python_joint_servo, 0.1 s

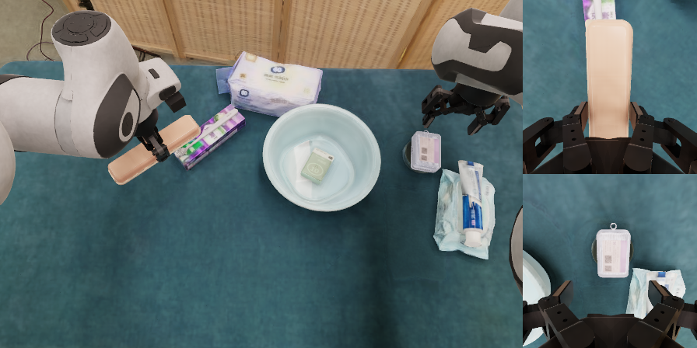R joints -6 17 -9 -117 3 126 -54, 538 -392 155, -13 3 -99, -13 -99 -1, 85. L joints -18 -2 13 -144 -1 143 1, 462 210 158, 1 -2 -100, -76 -65 0, 47. Camera 130 -8 848, 38 0 -93, 4 -100 2
right.servo_j([-0.102, 0.290, -0.163, -2.046, 0.052, 2.196, -0.950])
right.gripper.move(0.085)
left.servo_j([-0.314, -0.036, 0.231, -2.513, -0.018, 2.493, 0.018])
left.gripper.move(0.047)

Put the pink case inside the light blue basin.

right.servo_j([-0.099, 0.302, -0.168, -2.037, 0.037, 2.192, -0.932])
left.servo_j([-0.358, -0.049, 0.174, -2.457, 0.012, 2.410, -0.124])
left.gripper.move(0.008)
